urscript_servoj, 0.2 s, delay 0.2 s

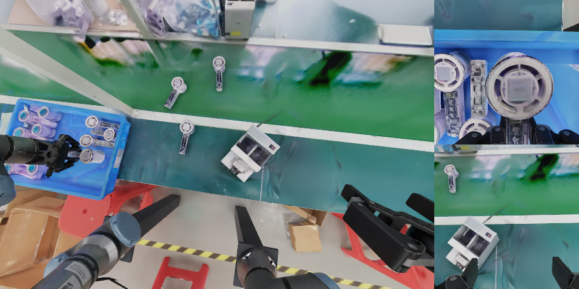R joints -71 -54 -112 -77 82 16, 379 -352 418, 47 1 -88, 1 -100 0, 88. L joints -44 -79 -134 -57 90 136, 340 458 106, 0 1 -100, -100 0 0, 26. Camera 387 -126 654, 13 8 -99, 15 -99 -7
servoj([-1.2428, -0.9430, -1.9502, -1.3444, 1.4289, 0.2757]) # right
rq_move(0) # right
servoj([-0.7714, -1.3795, -2.3314, -0.9914, 1.5765, 2.3657]) # left
rq_move(178) # left

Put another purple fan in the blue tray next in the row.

servoj([-0.7919, -1.4601, -2.3552, -0.8951, 1.5758, 2.3528]) # left
rq_move(255) # left
